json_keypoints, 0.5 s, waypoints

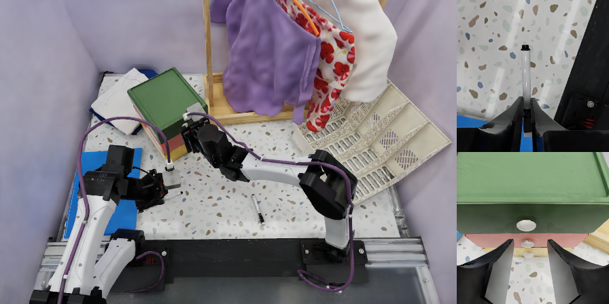R 350 142 184, 80 55 -24, 57 -82 2, 43. L 133 214 153, 19 -60 -78, -95 -30 1, 9. Camera -157 31 973, 48 -1 -88, -1 -100 1
{"right": {"points": [253.8, 76.2, 213.4, 332.1, 167.8, 183.9, 367.9, 115.8, 185.1]}, "left": {"points": [110.7, 286.7, 245.7, 119.1, 210.0, 152.6, 147.1, 219.0, 152.4]}}

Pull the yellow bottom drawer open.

{"right": {"points": [243.0, 67.7, 99.8, 320.4, 161.0, 72.5, 357.4, 108.3, 73.2]}, "left": {"points": [110.8, 286.7, 245.7, 123.5, 211.3, 152.6, 142.5, 217.3, 152.5]}}
